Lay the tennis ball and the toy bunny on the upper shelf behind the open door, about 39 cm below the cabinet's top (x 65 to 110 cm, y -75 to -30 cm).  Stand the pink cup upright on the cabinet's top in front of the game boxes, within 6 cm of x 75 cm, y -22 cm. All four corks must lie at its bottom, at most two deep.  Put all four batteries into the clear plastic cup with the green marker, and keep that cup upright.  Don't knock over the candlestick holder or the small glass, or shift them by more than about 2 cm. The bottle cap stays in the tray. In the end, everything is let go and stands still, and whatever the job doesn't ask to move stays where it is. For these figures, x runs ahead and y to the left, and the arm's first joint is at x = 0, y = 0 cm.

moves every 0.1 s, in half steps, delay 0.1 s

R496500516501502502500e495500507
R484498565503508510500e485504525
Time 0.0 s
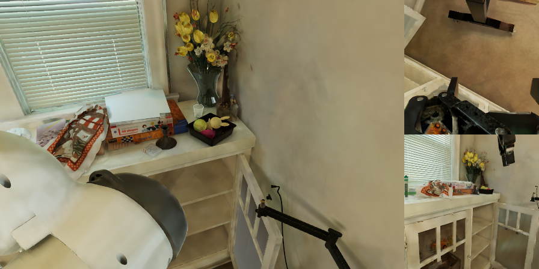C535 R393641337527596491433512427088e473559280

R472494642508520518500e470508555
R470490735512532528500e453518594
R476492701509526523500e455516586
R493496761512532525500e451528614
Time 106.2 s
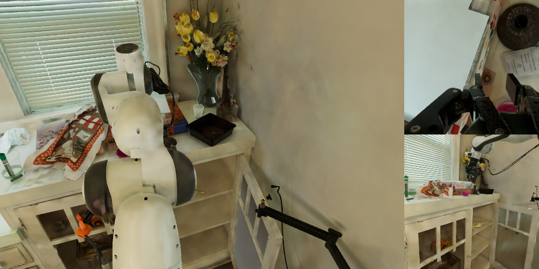C535 R451645484500594535557529423036e472595343

R721522521496474465500e562516515
R732520513492474463500e564514511
R721520505491478468500e563514509
R680516499490480476500e553512508
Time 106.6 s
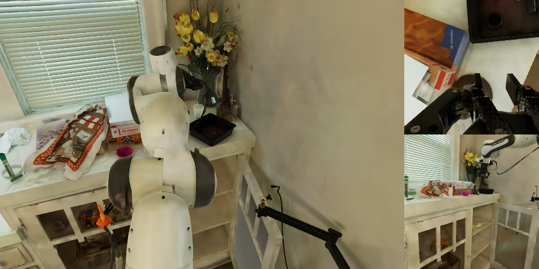C535 R487647486515593532567514427036e482597345

R615512498493484483500e535510505
R548506500495486491500e518506503
R505504501498488497500
R486502504498490501500
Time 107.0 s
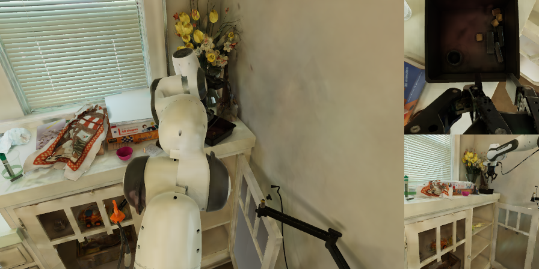C535 R503649485521593530570507429036e487598345

R485502502499490503500
R488502503499492503500
R489502502499492503500
R492502502499494503500
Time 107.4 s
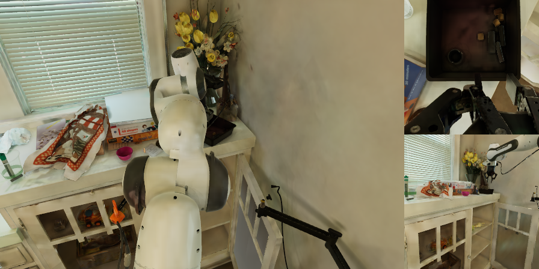C535 R502648485521593530572506431036e487598345

R497502502
hold
hold
hold
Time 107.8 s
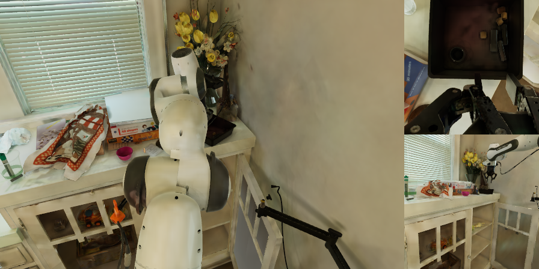C535 R501649485520593530573507432036e487598345

hold
R497500502
hold
hold
hold
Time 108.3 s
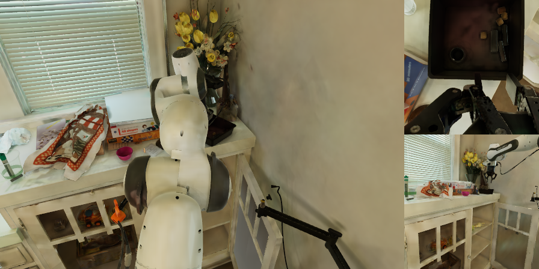C535 R501649486520593531573507432036e487598346

hold
R508514514505502493489
R520526530510504485489
R535542552516506477492
R546552566523510468500
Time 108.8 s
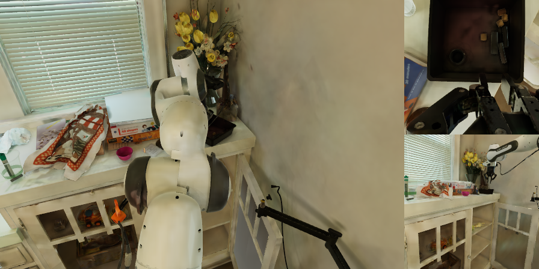C535 R503651488523592532573505432025e487600347

R537544559521510472500
R536544562522510471500
R541540566526510469500
R538528561523508472500
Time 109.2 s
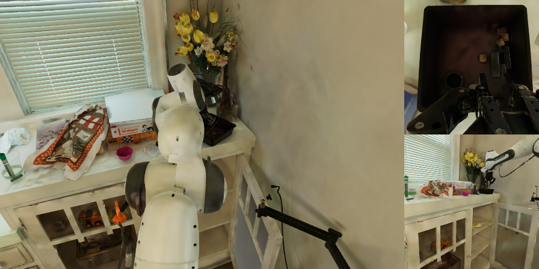C535 R509660495536585538571501430025e485607350

R536540558521508476500
R533550557520508479500
R529556550518506483500
R522560542515504486500
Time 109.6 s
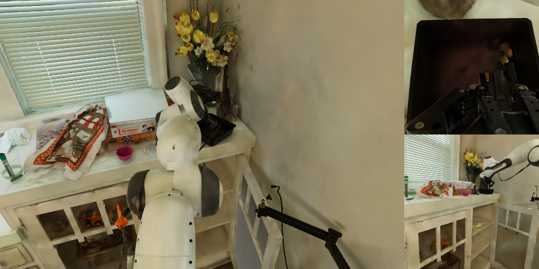C535 R513668501545579541569499427025e484616354

R515538533513502490500
R510514524512500493500
R507492519510500494500
R507486512509502495500
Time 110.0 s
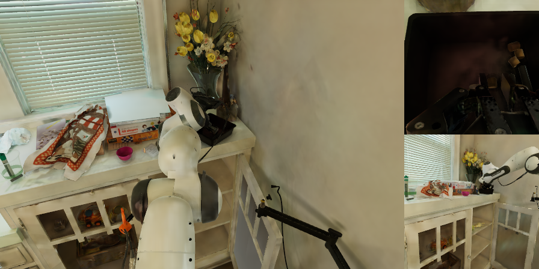C535 R515675504547577543569499428025e484623356

R506486510509502495500
R506490510507502496500
R504504507507502496500
R503516505
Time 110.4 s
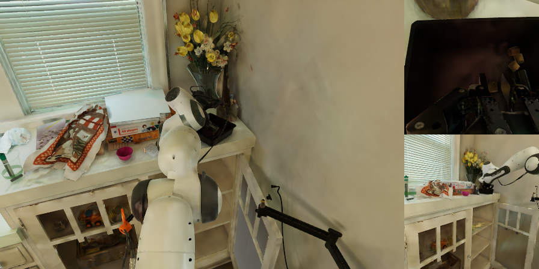C535 R515673505548575545568500427025e484624356

R501522502
R500524500
R501518497
R501514497
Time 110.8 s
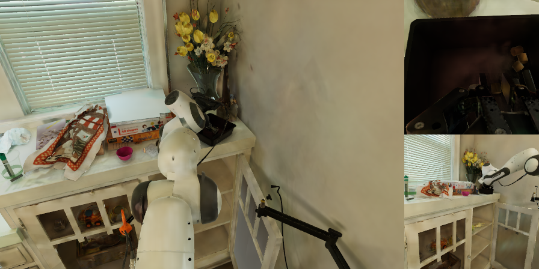C535 R515676505549574546568500427025e484625356

R501508497
R500506496
R500504496500500500475
R500504496500500500475
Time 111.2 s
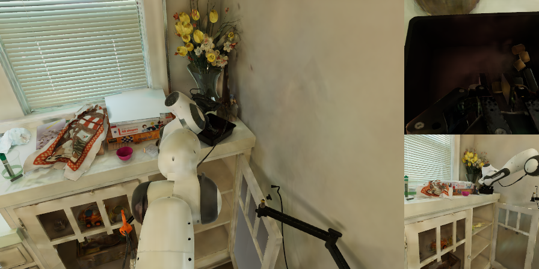C535 R515677506549574546568500427021e484625356

R501504495498500501479
R501504495497500499488
R501504495497500499490
R501504495497500499490
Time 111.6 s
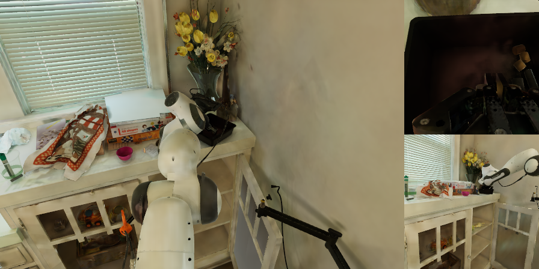C535 R515677506549574546568500427011e484625356

R501504495498500501490
R501504495
R501504495
R501504495
R501504495
R501484495
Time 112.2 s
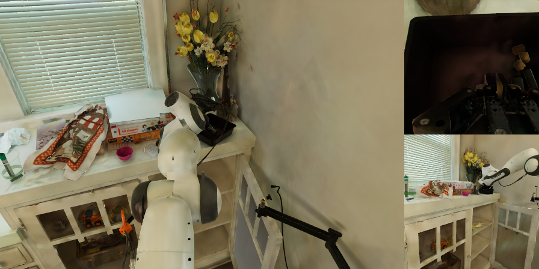C535 R515677505549574546568500427011e484624356

R501464497
R497432495498498504490
R492402491497498506490
R481384476493492516490
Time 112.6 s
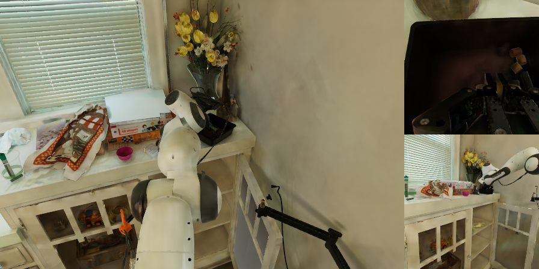C535 R516672505549574546568501427010e485621355

R467378464487488526490
R459382450485482534490
R454388441483480538490
R463424452484482528490
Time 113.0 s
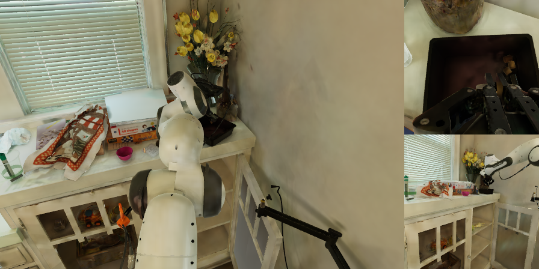C535 R512655501536581546571508430010e486611352

R475456466488488516490
R482484481492492510490
R485502490494494506490
R490502494496494505490
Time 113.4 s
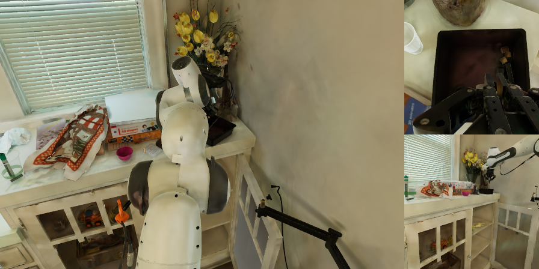C535 R509650497530585544573509432010e488604349

R494494497496494505490
R497488499498496504490
R500486500
R501488502
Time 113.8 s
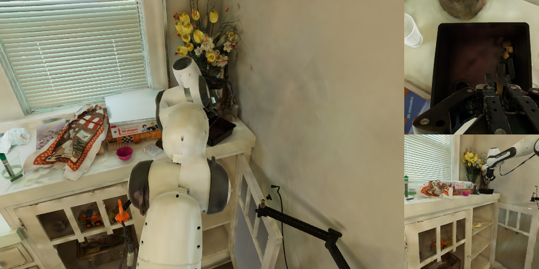C535 R509650496528586543574509434010e488604349

R500492504
R500498504
R500502504
R500504504
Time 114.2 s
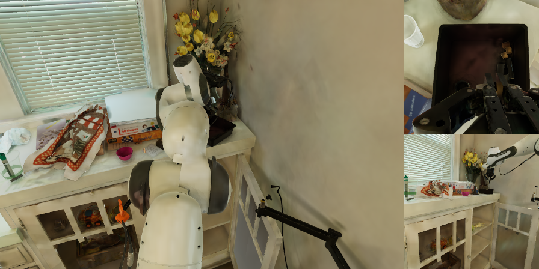C535 R509648496528586543574509434010e488603349

R500506504
R500506504
R500504504
R500502504
R500500504
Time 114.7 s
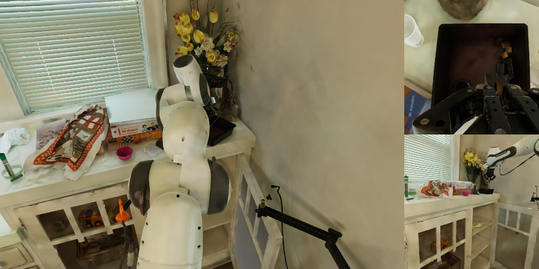C535 R509649496527586543574509434010e488604349

hold
hold
hold
hold
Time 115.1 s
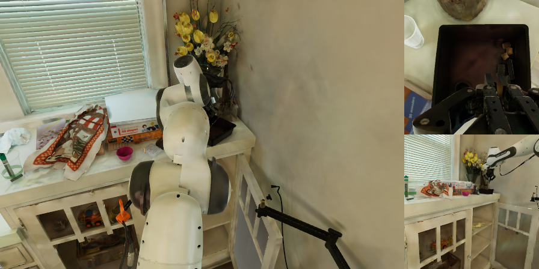C535 R509649497528586543574510434010e488604349

hold
R472500491
R447500480
R422500469
R410498457
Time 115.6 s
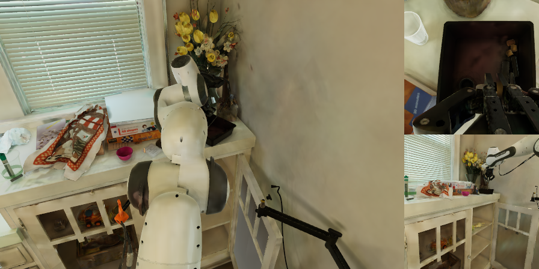C535 R503650497526586543575510435010e486603348

R411496448499502498490
R417494442
R423494439
R424496438500502496490
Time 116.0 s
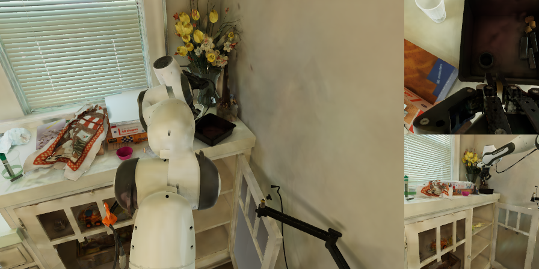C535 R487650493525587543576510435010e481598345

R448498447
R446498448
R444498447
R434498446
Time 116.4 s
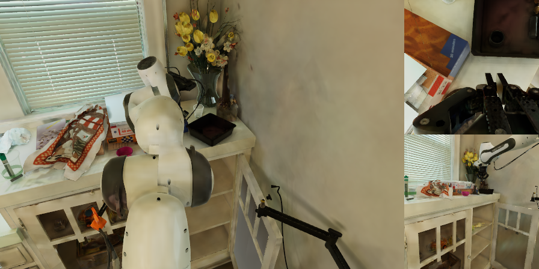C535 R476649488526587542576508435010e477592342

R447498452
R444498452501502497490
R442498448
R434498446
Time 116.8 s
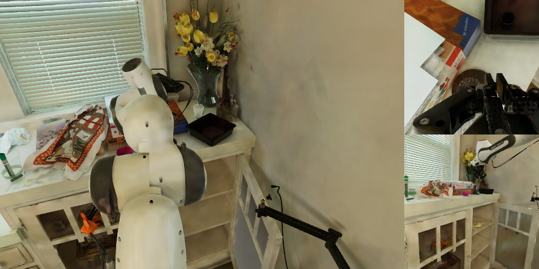C535 R465649484525587542576509436010e474589339

R448498451
R446496448
R444498444499504494490
R437498440497504495490
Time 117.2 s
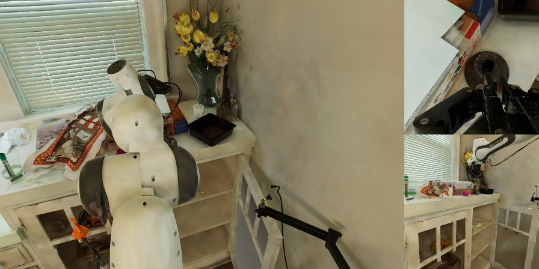C535 R454649480525587542577509437010e470588337

R452498445497504495490
R450496446498504497490
R447496445500504496490
R439496443500504496490
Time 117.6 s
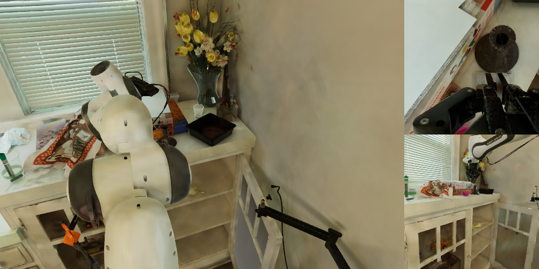C535 R442649475525588542577508437010e467587336

R454496448499504494490
R451498448499504494490
R447500450499504494490
R439502447500504496490
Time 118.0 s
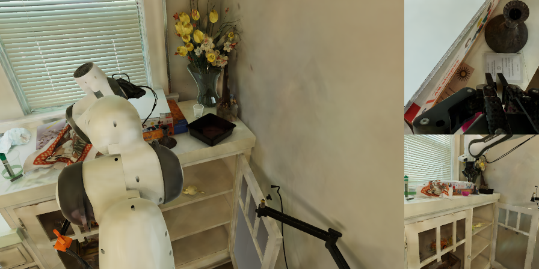C535 R431650470525588541578507437010e463586334

R459500457500506496490
R463522461500506496490
R469542467500506496490
R480542474501504495490
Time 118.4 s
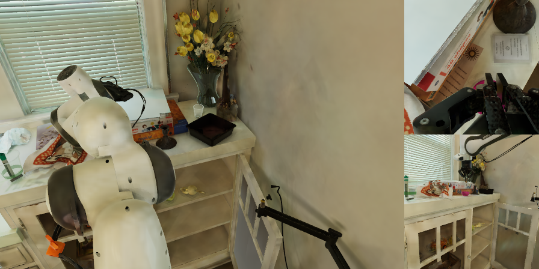C535 R422652466525588540578506437010e460587333

R494558482501504495490
R507568492
R514574496
R516576500
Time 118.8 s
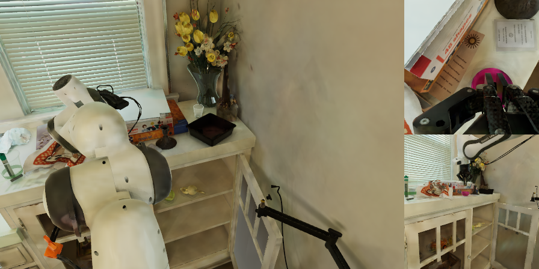C535 R420661464527588538577504436010e459588334

R516566500506502499490
R516554500507502500490
R513534499505502501490
R512516497
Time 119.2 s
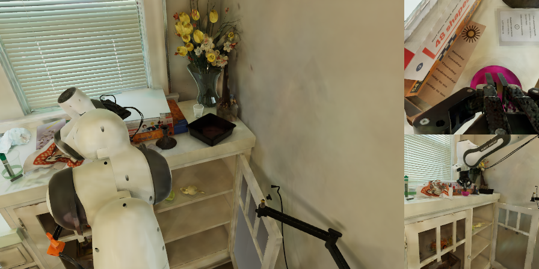C535 R420670464527588538577504436010e459590336

R511504496504500500514
R510500497506500499509
R510500497506500499509
R510502494
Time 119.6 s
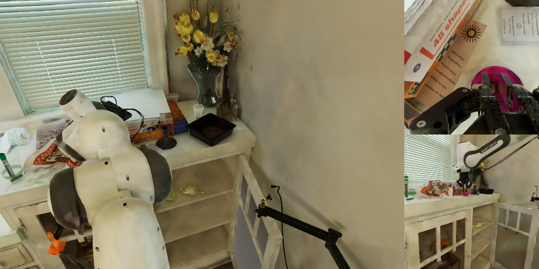C535 R420670465527588539577505436019e459590336

R510502489
R508498490
R507496492
R503496494
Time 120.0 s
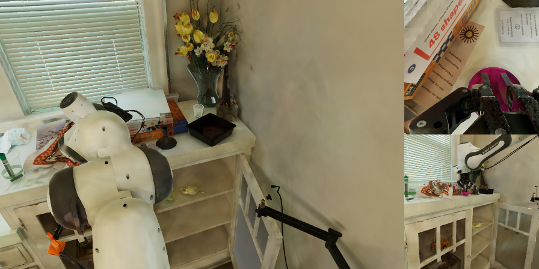C535 R422671464528587540577505436019e459589335

hold
hold
R498478501498500501517
R497454502498500501517
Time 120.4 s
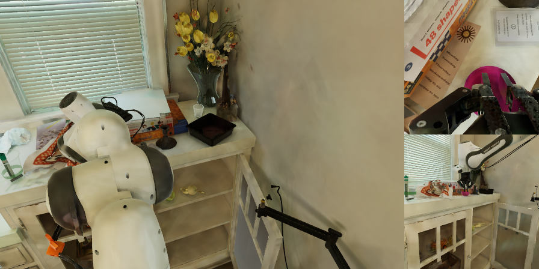C535 R422670463528587540577505436022e460587334

R489422485491500508513
R484398468484500512500
R475382450473498518500
R469374439470496520500
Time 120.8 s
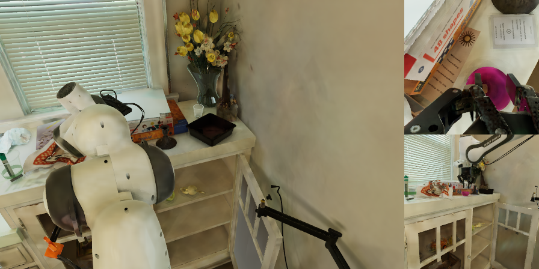C535 R421658461524589538575507435036e461584331

R475412454475494517500
R482452473483494510500
R488492488487494505500
R488512495488496503500
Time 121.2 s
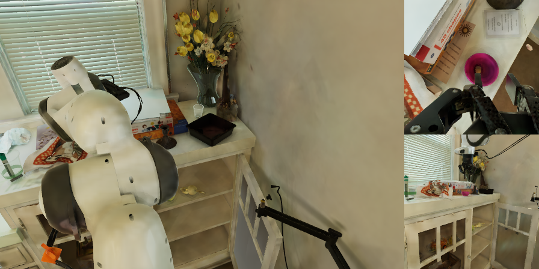C535 R419645455519593532575508435036e463581328

R489514497488496503500
R487512498489496504500
R488504503493496504500
R491496508
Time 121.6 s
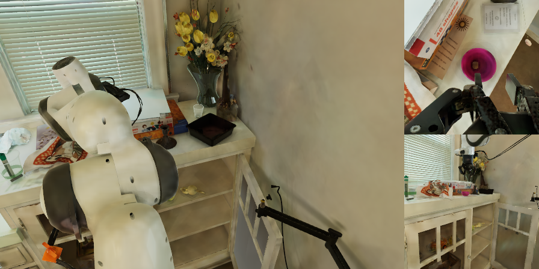C535 R418648454518594528576505435036e463581329

R493492508
R497490506
R498494504
hold
